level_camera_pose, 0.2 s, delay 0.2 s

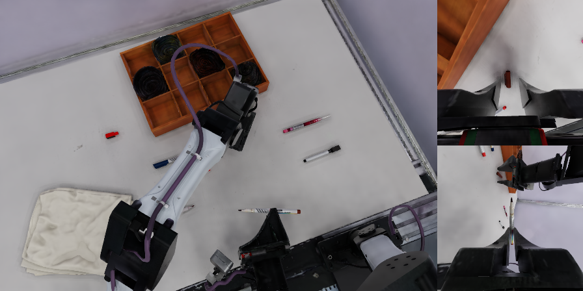R 112 639 23, -19 26 95, 0 -96 26, 9. L 26 738 234, 15 92 36, 92 0 -39, 42. Camera 755, 0 96 27, 100 0 0
R528660256481526595500404526009 L507685308515592536592500461042

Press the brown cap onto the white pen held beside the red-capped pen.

R515661255476526594499404527000 L506685308515592536593500462000
